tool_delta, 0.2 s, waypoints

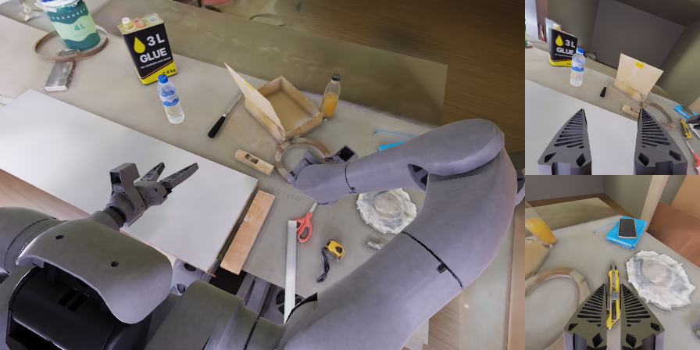R 276 777 497, 50 76 41, 62 1 -78, 31. L -252 693 493, 38 36 85, 90 -34 -26, 119. Camera 836, 0 83 56, 100 -1 0

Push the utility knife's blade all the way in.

R495502502500499500501
